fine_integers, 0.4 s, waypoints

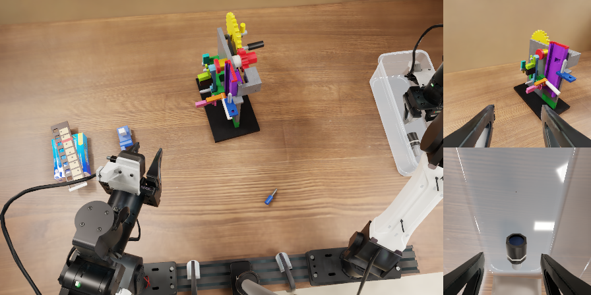R 325 -465 72, -15 0 -99, 3 -100 -1, 53. L 217 172 246, 93 -33 -14, -33 -94 0, 44. Camera -41 47 891, 37 -2 -93, -8 -100 -1
32502,-46527,7158,-31270,-421,2435,5323,21679,17193,24613,21810,-3708,18998,4370

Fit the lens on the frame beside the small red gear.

30419,-46923,5902,-31109,-618,3926,5376,21632,17190,24677,21836,-3698,19020,4430
